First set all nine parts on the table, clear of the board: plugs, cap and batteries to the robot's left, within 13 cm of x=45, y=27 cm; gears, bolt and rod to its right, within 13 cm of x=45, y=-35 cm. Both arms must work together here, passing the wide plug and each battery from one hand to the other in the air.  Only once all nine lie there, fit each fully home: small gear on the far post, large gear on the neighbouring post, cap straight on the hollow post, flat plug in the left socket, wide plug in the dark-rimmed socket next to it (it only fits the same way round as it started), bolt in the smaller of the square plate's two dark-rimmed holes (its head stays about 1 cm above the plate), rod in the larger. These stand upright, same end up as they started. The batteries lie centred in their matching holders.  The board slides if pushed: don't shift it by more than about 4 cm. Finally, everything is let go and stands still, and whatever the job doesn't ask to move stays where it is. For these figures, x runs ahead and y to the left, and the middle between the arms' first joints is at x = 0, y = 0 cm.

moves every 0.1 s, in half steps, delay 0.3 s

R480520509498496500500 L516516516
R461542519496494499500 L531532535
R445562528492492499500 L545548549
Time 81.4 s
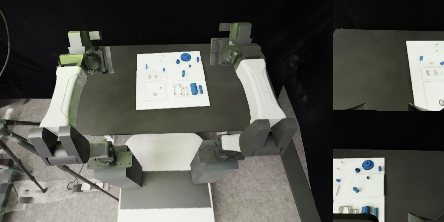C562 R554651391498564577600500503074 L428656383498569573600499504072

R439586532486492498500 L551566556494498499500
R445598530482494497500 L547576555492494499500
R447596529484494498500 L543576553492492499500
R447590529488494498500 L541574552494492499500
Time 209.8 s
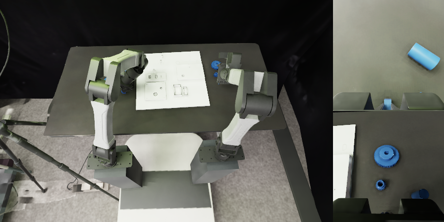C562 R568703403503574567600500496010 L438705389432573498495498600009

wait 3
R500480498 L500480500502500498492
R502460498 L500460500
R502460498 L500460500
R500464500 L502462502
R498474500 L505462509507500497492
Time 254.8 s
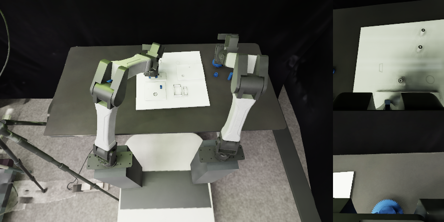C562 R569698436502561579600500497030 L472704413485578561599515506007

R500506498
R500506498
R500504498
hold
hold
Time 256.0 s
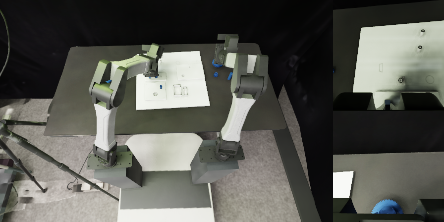C562 R569699436502561579600500497030 L472704413489575565599510506007

L500502498505500493494
L501502496503500494494
L501502496503498494494
L501502496503498494494
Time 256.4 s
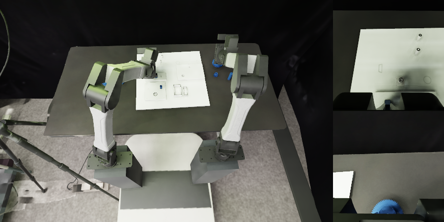C562 R569699436502561579600500497030 L472704413495572569600502505007

L501502496
hold
hold
hold
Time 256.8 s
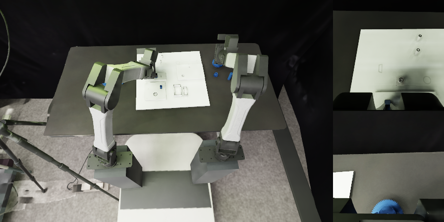C562 R569699436502561579600500497030 L472704413496571570600500505007

L501502496
hold
hold
R490474499 L500502498500502500516
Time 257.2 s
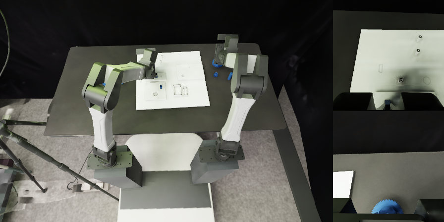C562 R569699436502561579600500497030 L472704413496571571600499506007

R482448499 L500502498500502500516
R453448501502494500490 L500502498498502500515
R426442508504490501490 L488504496497498506500
R411438513510490501490 L487482492497498506500
R407438517512490504490 L490460488497498506500
R411440517512492504490 L492438485497498506500
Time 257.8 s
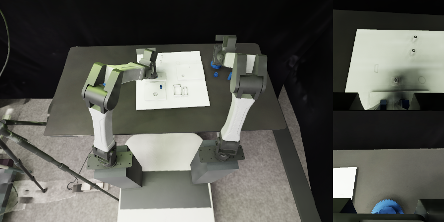C562 R564700435499564577600500501030 L474704413500570571600496504023

R417442518512494504490 L495418489
R396442519513490508490 L476420513508498501508
R370442522514484512490 L453430534512500500508
R343444524516476518490 L435448543514502500507
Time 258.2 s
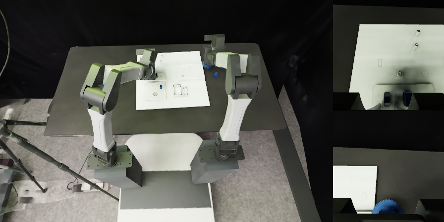C562 R554699435500565576600495504030 L472703408497575566600500504022

R347446524515472524490 L448460539512502502500
R353450523514470530490 L476464529512504502500
R387466516509478522490 L478466529512508500500
R427474518506490513490 L465466533512510500500
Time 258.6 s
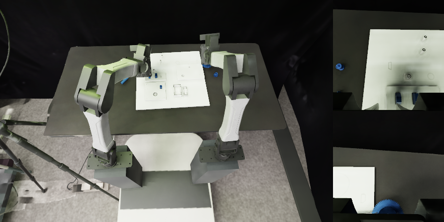C562 R544696436501562578600492505030 L462698411495575566600499508029

R426474524507494509490 L444466540514510500500
R408476523507492509490 L425466546516508502500
R394480517505490507490 L424466548516508502500
R399482514503492507490 L432466549516510502500
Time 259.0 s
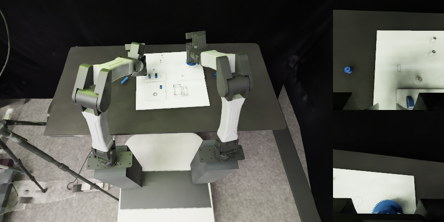C562 R528694437488560579599499516030 L458699412498576565600499505029

R409484515503494505490 L438466550518512503500
R415486514503496505490 L442478552518512505500
R417488512502496502490 L444488553518512505500
R444490508 L465492547516510504500
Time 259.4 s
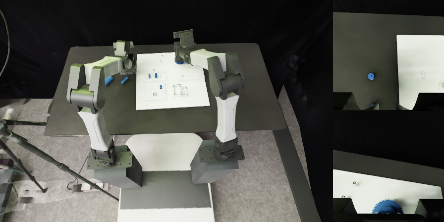C562 R511694438479558579597501525030 L444699415498575566600499506029

R449488507500498502490 L484492540512510504500
R456488508500500502490 L499490534512508504500
R454488512500500502490 L503484533512506504500
R462490509 L503482533512504504500
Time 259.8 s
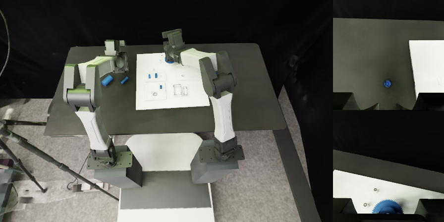C562 R499694439475557578595501530030 L436700418499574567600498504029

R467496503500500502490 L501482533512504504500
R473500502 L502482529512504504500
R479502507 L503482525510502503500
R478500509500502502490 L502488514506500501500
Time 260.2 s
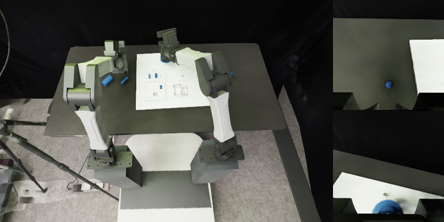C562 R493693440473557578595501532030 L436700419500573568600499502029

R478496509 L501494506
R477494507
R477492507502500502490 L501506496
R479494507 L501506494
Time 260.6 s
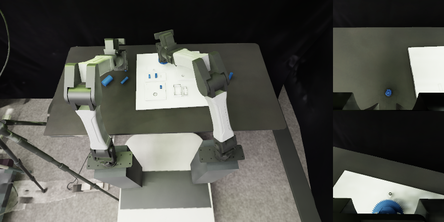C562 R490696440473558577595500532030 L436697422500570572600499501029

R485492508 L501504496
R489488508 L501504496
R493484509 L501504496
R493484509 L499504496
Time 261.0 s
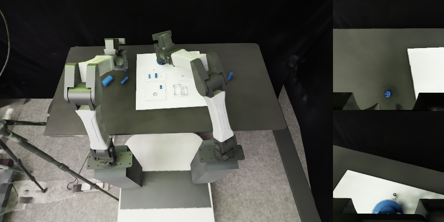C562 R488697439473558577594500533030 L436697422500570572600499501029

R493486509 L499504496
R493486509 L499502496
R495488505 L499502496
R496494501 L499502496
L499502496
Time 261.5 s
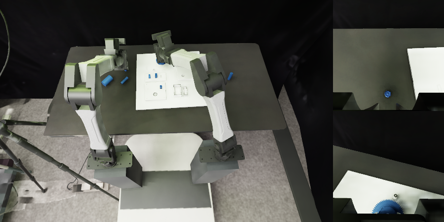C562 R487696440473557577594501533030 L436697422500570572600499501029

hold
hold
hold
hold
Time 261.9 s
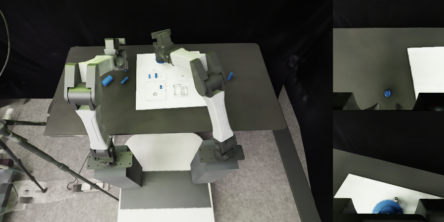C562 R487695441473557578595501532030 L436698422500570571600499501029

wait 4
R500502500 L501512510
R500506500 L501524520
R500510500 L502532527
R500512500 L503530533
R500510500 L502510531508500501500
R500508500 L501496533512500502500
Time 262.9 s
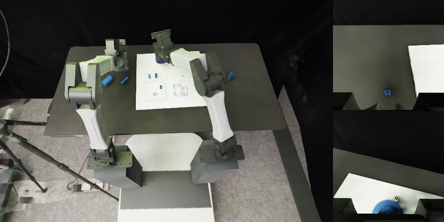C562 R487696441473557577595501532030 L436702422500573569600500501029

R500506502 L501488535512500500500
R500508502 L501494535512500500500
R500510502 L500500530510500501500
R500508502 L498506526508500501500
